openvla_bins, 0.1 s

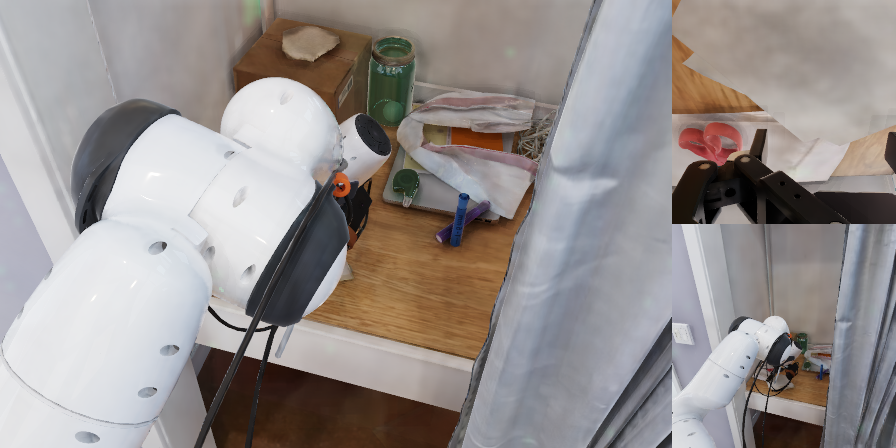R -135 19 1141, -55 41 73, -36 66 -65, 85. Camera 877, 0 -68 -74

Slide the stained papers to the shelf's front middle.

128 128 128 128 129 128 246
